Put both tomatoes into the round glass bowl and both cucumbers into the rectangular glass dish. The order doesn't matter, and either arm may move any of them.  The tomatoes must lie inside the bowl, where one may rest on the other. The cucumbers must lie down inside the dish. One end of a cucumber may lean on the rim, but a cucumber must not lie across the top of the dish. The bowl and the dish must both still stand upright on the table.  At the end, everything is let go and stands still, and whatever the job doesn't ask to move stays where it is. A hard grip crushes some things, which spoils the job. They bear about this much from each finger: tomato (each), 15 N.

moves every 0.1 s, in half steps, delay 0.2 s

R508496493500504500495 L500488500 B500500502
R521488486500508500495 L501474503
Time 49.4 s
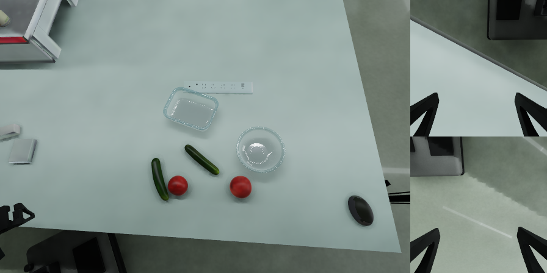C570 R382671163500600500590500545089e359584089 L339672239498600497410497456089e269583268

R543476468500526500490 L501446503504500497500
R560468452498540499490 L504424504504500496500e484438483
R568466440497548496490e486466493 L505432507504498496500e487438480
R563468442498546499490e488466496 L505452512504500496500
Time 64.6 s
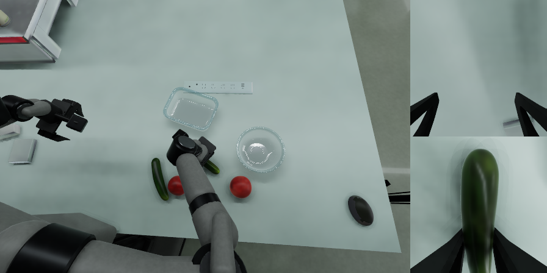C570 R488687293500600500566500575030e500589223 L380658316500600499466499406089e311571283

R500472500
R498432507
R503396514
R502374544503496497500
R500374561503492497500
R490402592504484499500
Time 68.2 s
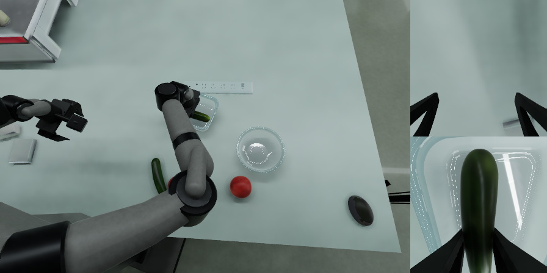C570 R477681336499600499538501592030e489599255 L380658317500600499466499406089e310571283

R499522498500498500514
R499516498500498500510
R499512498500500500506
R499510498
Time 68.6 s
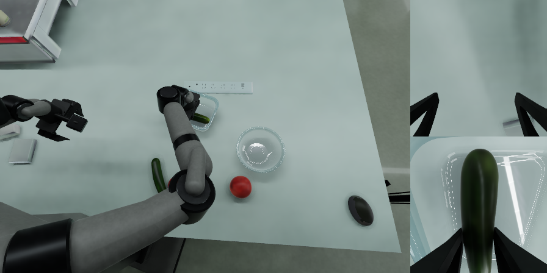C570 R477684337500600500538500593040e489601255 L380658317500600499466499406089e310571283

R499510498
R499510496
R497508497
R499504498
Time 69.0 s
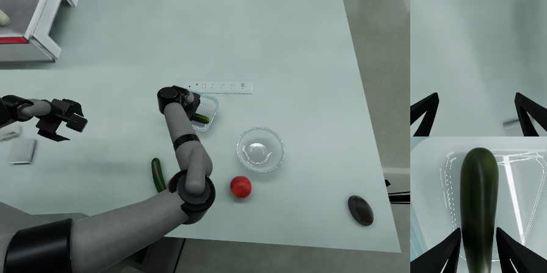C570 R477685337500600500538500593040e489602255 L380658317500600499466499406089e310571283

R498500501
hold
R499486498
R499470498
R497434486
R501402472
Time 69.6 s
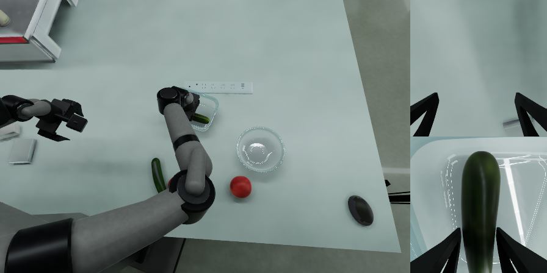C570 R476684337500600501537500593040e490599254 L380658317500600499466499406089e310571283

R499402437500500500540
R498422403499498498540
R497462374497498499530
R498486367497500499511
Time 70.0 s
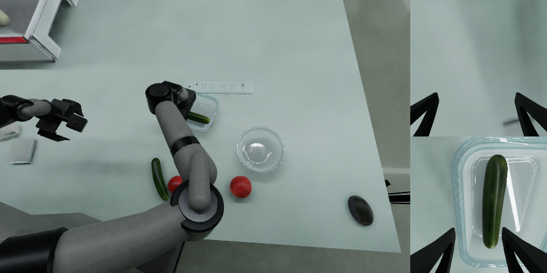C570 R473666326499600501534499594073e494589244 L380658317500600499466499406089e310571283

R496494366497500499500
R495494369497498499500
R493492371500498500500
R493494371500498500500
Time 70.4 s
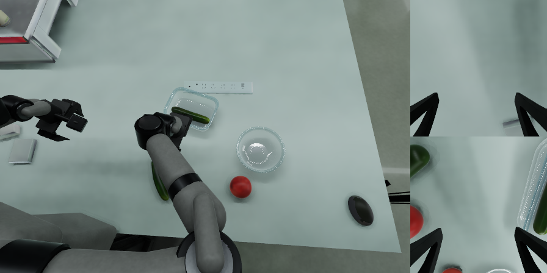C570 R470666299499600499531501595083e497579225 L380658317500600499466499406089e310571283

R492502378
R494506392501498497500
R499512430e472466448
R500516464e482480479
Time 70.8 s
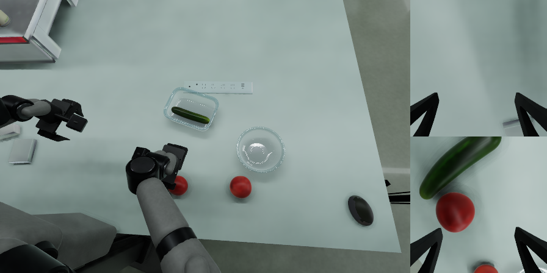C570 R467667274499600499529502596083e494571209 L380658317500600499466499406089e310571283

R507504502
R501494508
R499496503
hold
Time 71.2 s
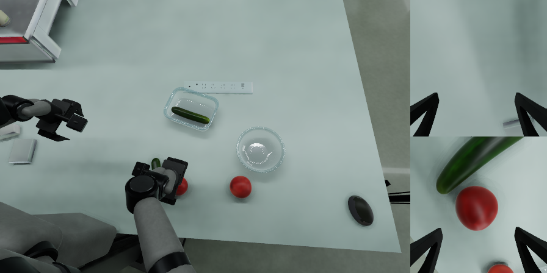C570 R468669269500600499530501595083e492568203 L380658317500600499466499406089e310571283

hold
hold
hold
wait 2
R497510499
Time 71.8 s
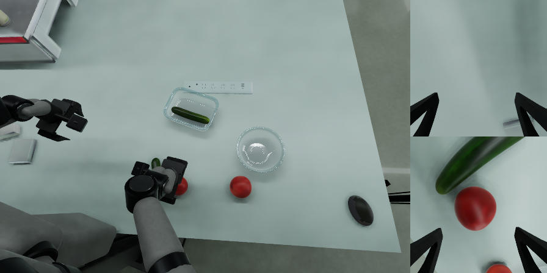C570 R468669270500600500529500596083e492568204 L380658317500600499466499406089e310571283

R497520497500498500500
R496544495500492500500
R495564491498486501500
R494560494498488501500
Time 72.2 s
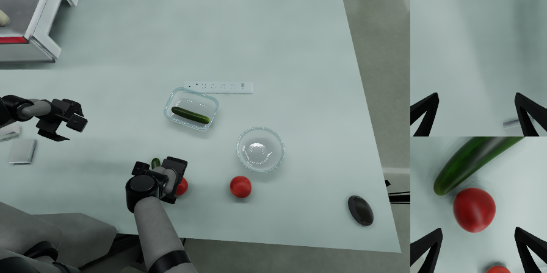C570 R468672270500600500528500596083e492569205 L380658317500600499466499406089e310571283

R494548496501492502500e506514536
R496534499501494502495e502506531
R502520506501498497495
R498506513504498499495
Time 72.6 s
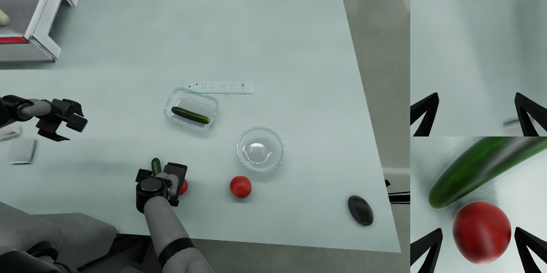C570 R467684267499600498522502598082e494573210 L380658317500600499466499406089e310571283

R499504503500500500495
R502502499500500500495
R502502499499500498495
R502502499500500500495
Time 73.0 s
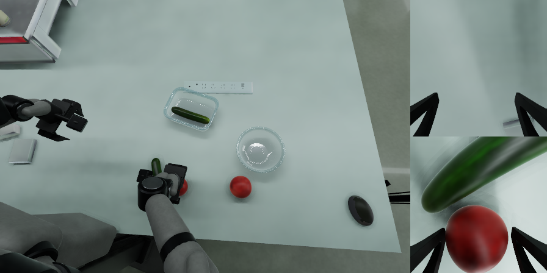C570 R467684269499600500521500598073e494573212 L380658317500600499466499406089e310571283

R500502500500500500495
R502502499499500498495
R502502499499500498495
R500502500500500500495
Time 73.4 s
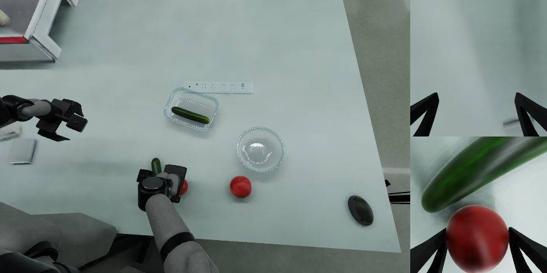C570 R467684269499600500521500598066e494573212 L380658317500600499466499406089e310571283

R501502497500502500495
R502500499500500500495
R501500502500500500495
R500500500500500500495
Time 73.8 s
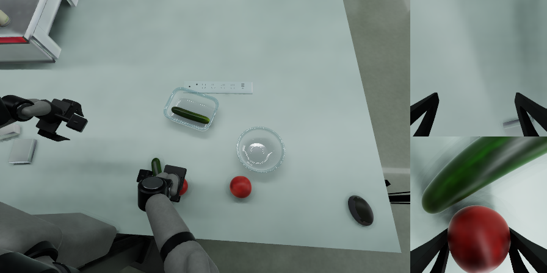C570 R466684269499600500521500598062e495573213 L380658317500600499466499406089e310571283

R503486501500500500508
R503472501
R510436505
R513404512
